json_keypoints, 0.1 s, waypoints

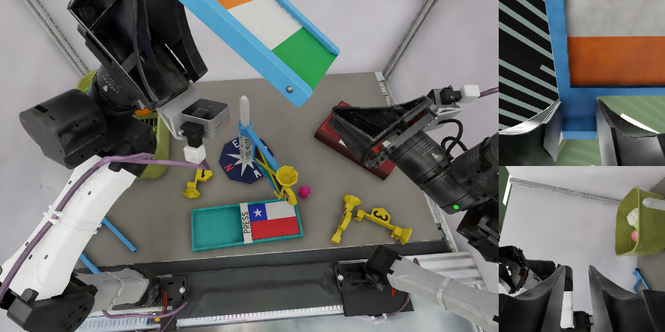R 205 -124 489, 85 52 3, 12 -13 -98, 30. L 208 93 707, -10 -67 74, 80 -49 -35, 38. Camera -33 32 816, 45 -3 -89, -7 -100 -1
{"right": {"points": [102.8, -187.1, 485.8, 202.1, -121.0, 513.9, 207.9, -127.6, 465.1]}, "left": {"points": [219.7, 172.9, 618.9, 231.3, 78.3, 697.3, 185.1, 106.9, 717.3]}}

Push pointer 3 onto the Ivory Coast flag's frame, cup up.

{"right": {"points": [115.8, -189.6, 454.4, 220.2, -126.6, 467.7, 223.4, -141.8, 420.1]}, "left": {"points": [218.8, 173.8, 619.7, 214.2, 88.7, 704.8, 198.1, 98.6, 711.5]}}
